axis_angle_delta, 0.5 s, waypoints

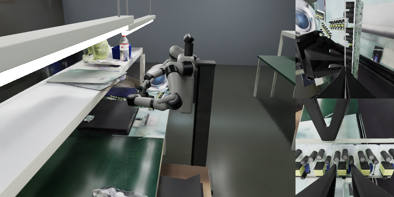R 320 37 139, -2 80 -60, 99 -6 -11, 21. L 310 80 175, -11 -83 -55, -4 55 -83, 0. Camera 30 1851 855, 12 -93 -34, -99 -13 0

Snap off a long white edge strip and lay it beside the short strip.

right position: -0.6 0.3 1.3; rotation: 0.02 -0.87 0.50 24.0; gripper: 0.0
left position: -0.9 13.8 -7.7; rotation: 0.83 -0.25 0.50 22.2; gripper: 0.0
